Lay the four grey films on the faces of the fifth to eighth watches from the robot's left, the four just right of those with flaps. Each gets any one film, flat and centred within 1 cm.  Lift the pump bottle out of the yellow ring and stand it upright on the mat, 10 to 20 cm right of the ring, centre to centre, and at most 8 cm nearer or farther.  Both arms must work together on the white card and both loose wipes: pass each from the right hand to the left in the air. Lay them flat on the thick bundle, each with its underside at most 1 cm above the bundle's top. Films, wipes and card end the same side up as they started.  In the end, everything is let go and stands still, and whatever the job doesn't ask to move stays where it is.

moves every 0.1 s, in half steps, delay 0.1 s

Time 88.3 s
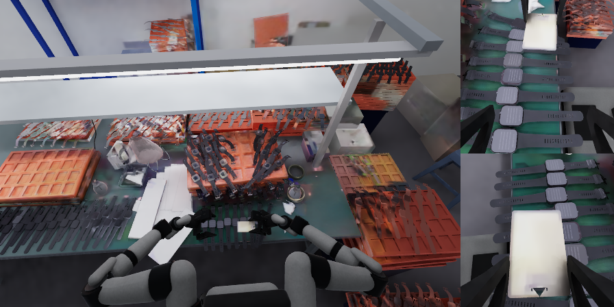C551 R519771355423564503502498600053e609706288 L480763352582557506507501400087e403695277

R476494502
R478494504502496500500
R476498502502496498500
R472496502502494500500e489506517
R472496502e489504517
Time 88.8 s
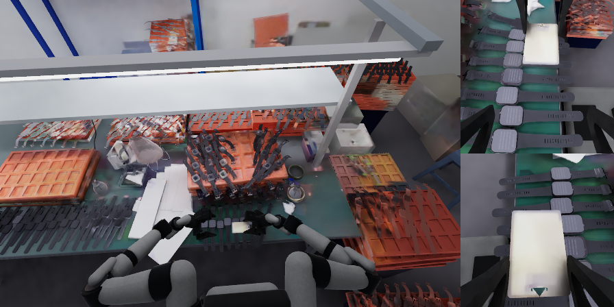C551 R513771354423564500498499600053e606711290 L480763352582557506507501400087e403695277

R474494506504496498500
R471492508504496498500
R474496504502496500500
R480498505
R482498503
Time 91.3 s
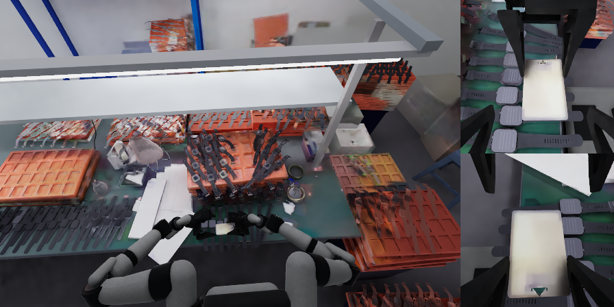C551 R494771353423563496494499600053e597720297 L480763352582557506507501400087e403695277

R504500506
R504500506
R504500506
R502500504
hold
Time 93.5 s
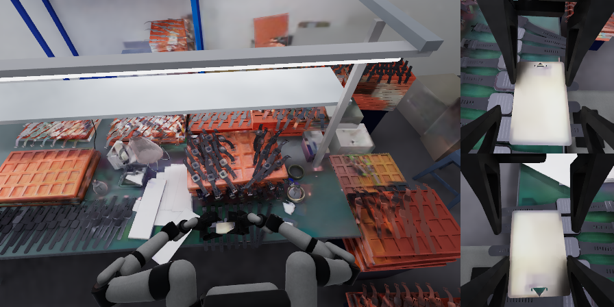C551 R494770354423564497494497600053e597720297 L487770353582557507509500400073e405703280

L502504498500500500492
L502504498500500500492
L502504500500500500492
L502502500500500500492
L502500500500500500492
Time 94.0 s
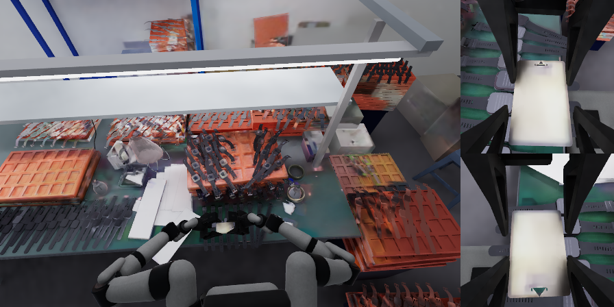C551 R494770354423564497494497600053e597720297 L487771353582557507509500400059e405703280

L500500500500500500492
L500500500500500500492
L500500500500500500492
L500500500500500500495
L500500500500500500506
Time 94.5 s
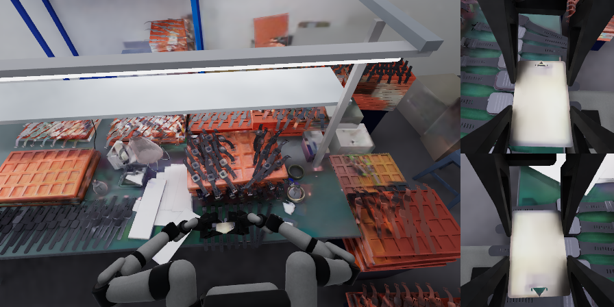C551 R494770354423564497494497600053e597720297 L487771353582557507509500400053e405703280

hold
hold
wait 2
R500500500500498500518
R500500500500498500518
R500500500500500500511
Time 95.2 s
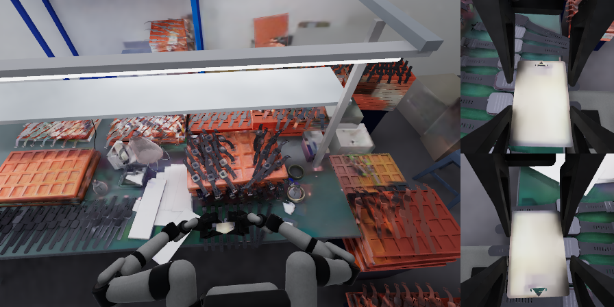C551 R494770354423564497494497600064e597720297 L487771353582557507509500400053e405703280

hold
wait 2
R510494499
R518484499
R522478500
R512480501
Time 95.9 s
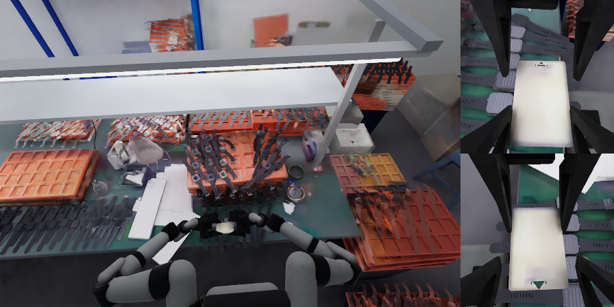C551 R496769354423564497495498600069e598718297 L487771353582557507509500400053e405703280

R514490499 L488500501
R520496497 L478500502
R528500500 L470502502
R528504498 L464502503
R526506494 L464500503
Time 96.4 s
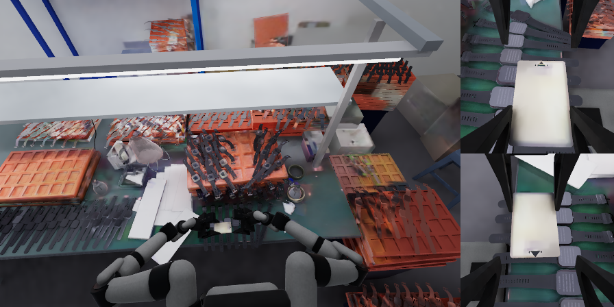C551 R501767355423564498494496600069e601715296 L484771353582557508509501400053e405702279

R528506496 L466500502
R528506496e514476495 L468500502
R526506496e512476495 L468502502
R532506500498504498507 L468500502498496500500
R532502504498504498507 L468500502498492500500
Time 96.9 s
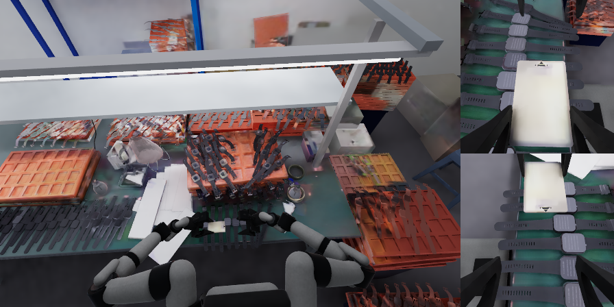C551 R507769354423564497494498600071e604711294 L476772354582557508509500400053e404700278

R534502504500504500500 L470500504500488500500
R532502504 L470500506500488500500
R534508500498506500500 L470500504500488500500
R532510498496506500500 L470498504502488500500
R532508500 L470500504500488500500
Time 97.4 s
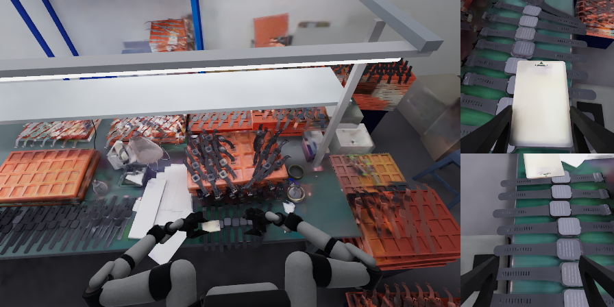C551 R514769355423564499497498600075e607706292 L470772355581557515518500402053e402697276

R524504502 L480500503500492500500
R526506500498504500506 L482498503500492500500
R528506498498506500506 L474498504500490500500
R534508500 L470498504500488500500
R534508502 L472500504500488500500
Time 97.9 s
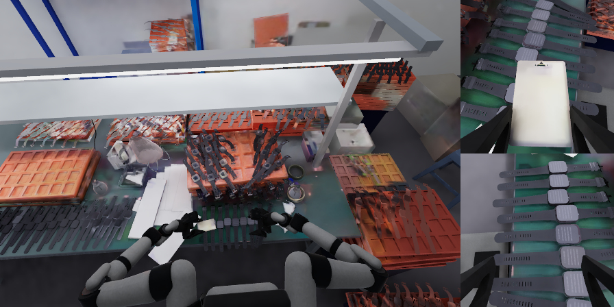C551 R521770356423564501499498600080e609703290 L464772356579557522526500404053e401695274

R532508502500504500500 L470502502500488500500
R532508500498506500500 L470502502500488500500
R532508498498506500500 L468502502500488500500
R526504502 L478502500500492500500
R526504502498504500506 L478502500498492500500
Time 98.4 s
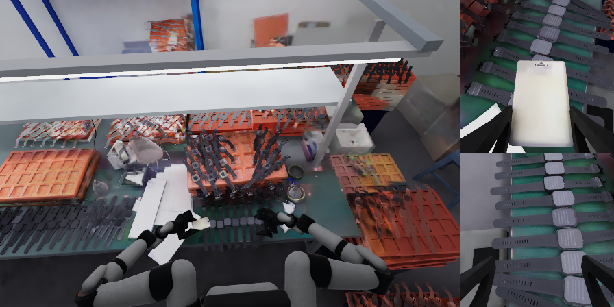C551 R528771356424564503502498600080e610699288 L458772357577557530536501407053e401692273

R528504502498504502506 L476502500498490500500
R534508500 L470502502500488500500
R534508500498504500500 L470504500500488500500
R532506498498506500500 L472506500498488500500
R532506498 L472504500498488500500
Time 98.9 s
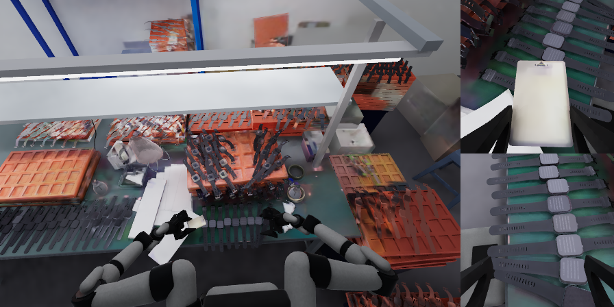C551 R534772357423564505505498600085e612697287 L452772358574557536544501410053e400690271

R534508500 L472502502498488500500
R524506502498504500500 L478504498498490500500
R522504500498504500505 L478504500500490500500
R526504498498504500505 L476504504500490500500
R534506500 L472504506498488500500
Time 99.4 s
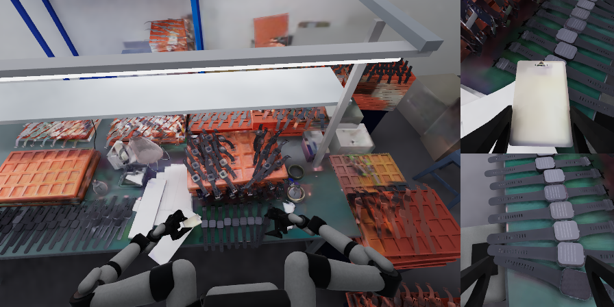C551 R540773357424564507507499600088e612694286 L447772360570557543551501414053e400688271

R534506500500504500500 L472504506498488500500
R532506500500504500500 L472504506498488500500
R534508498498506500500 L472504506500488500500
R534506500 L472504506500488500500
R524504500 L480504503498490500500
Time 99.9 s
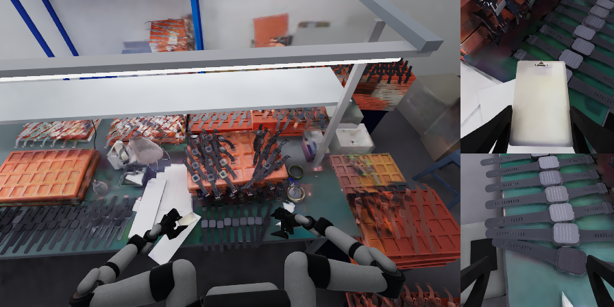C551 R548774358424564509511499599089e613692285 L441773362566557549560501420053e400688270

R522506502498502500500 L479504507498490500500
R524508500498504502500 L477504510500490500500
R530510502 L473506512500488502500
R530510500498504500500 L475504512498488500500
R530510502 L479504513498488498500
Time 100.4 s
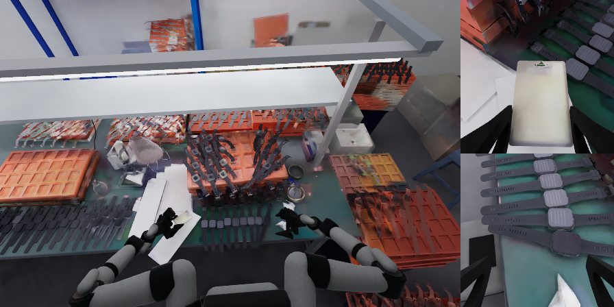C551 R554775359424564511513499599089e613691284 L435773364561557555566501425053e400688270

R530510502498504500500 L477502516500488500500
R530510502 L477500518500488500500
R518506499 L483500513500492500500
R520510501500504502500 L483500515500492500500
R520512503 L481500519500488500500
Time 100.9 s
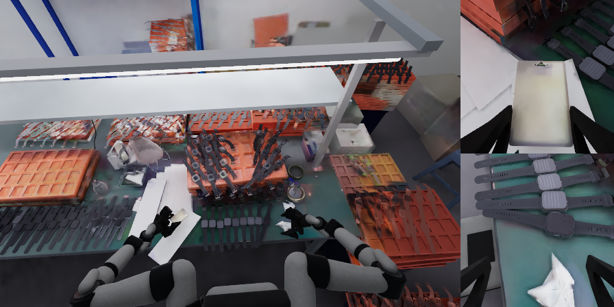C551 R561777360425565512516499599089e613692284 L430775367556558559573500431053e400689271

R526518504498504500500 L478500523502486500500
R522516504498504502500 L480498523502488500500
R520514503 L480498523500488500500
R522516504498504502500 L479500521500488500500
R520516505 L478498523502488500500
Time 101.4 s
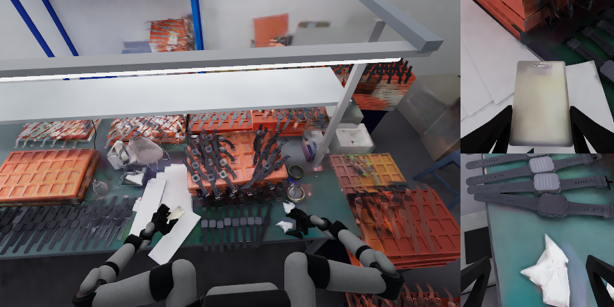C551 R568781361426565514519500598089e613694284 L426776371550558565579500439053e400691272

R512510503 L485496519502492500500
R510514503 L485496517500492500500
R514516505500502502500 L481498521500490498500
R518522505 L478496527502488500500e500516500
R518524503 L478496525502488500500
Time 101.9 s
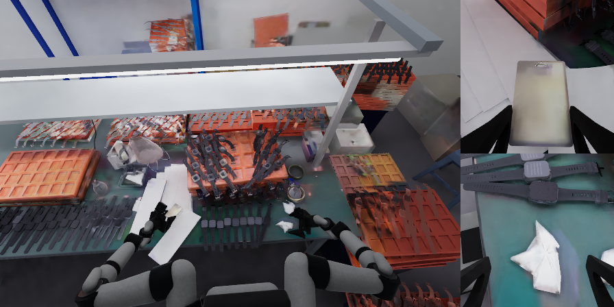C551 R572784363425565516521500598089e612698284 L421776375544558569584501446053e401693273

R516522505 L485502517500488498500
R516522505 L487510513498488498500
R516522505 L481508517498488500500
R510516503 L485500515500492500500
R500508500 L485498517500490498500
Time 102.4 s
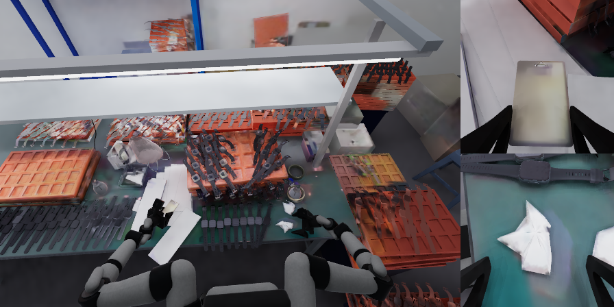C551 R578789365425565516521500598089e611704285 L417777380537558573589501454053e401697274

R496502498 L479498521500488498500
L476498524502486500500
L476496526502486500500
L478496527502486500500
L476496528502486500500
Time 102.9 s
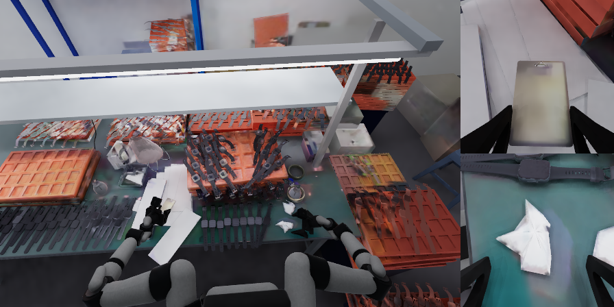C551 R577790365425564516521500598089e611706285 L412779384529558576593500464053e402700275

L485494521500490498500
L485494521500490498500
L478494525502488500500
L474494526502486500500
L478496527502486500500
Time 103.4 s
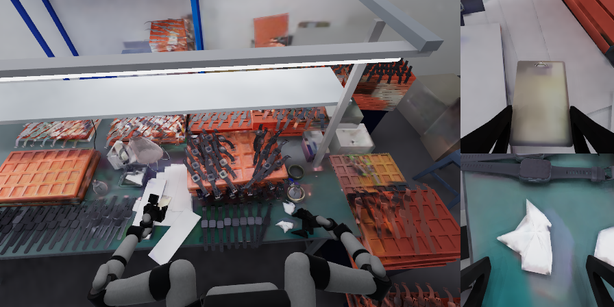C551 R577790365425564516521501598089e611706285 L407779388521558579596501473053e404703277

L478496527502486500500
L478496527502488498500
L485494521502492498500
L485494521500494500500
L480494525500494500500
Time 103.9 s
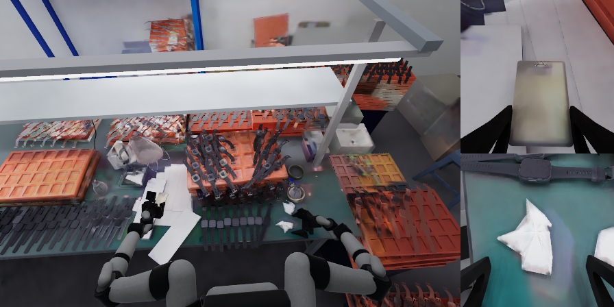C551 R577790365425564516521501598089e611706285 L402780393514558580599500483053e406707281

L476492526502492500500
L478494527502494500500
L482498525502496500500
L482498525502496498500
L484496525502496498500
